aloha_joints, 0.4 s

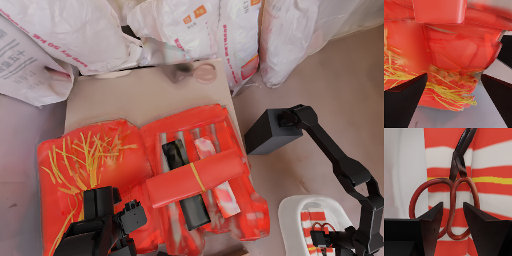R joints 109 170 129 -40 3 21, -461 -168 225, -10 13 -99, 79 62 0, 32. L joints 21 95 88 -76 -7 78, 257 256 588, 16 1 -99, -86 48 -14, 86. Camera 133 65 1184, 22 -27 -94, -78 -63 -1
[0.373, 1.655, 1.538, -1.334, -0.117, 1.370, 1.00, 1.899, 2.967, 2.250, -0.699, 0.061, 0.373, 0.37]

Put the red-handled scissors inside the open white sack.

[0.373, 1.655, 1.538, -1.334, -0.117, 1.370, 1.00, 1.905, 2.754, 2.078, -0.740, 0.062, 0.378, 0.73]
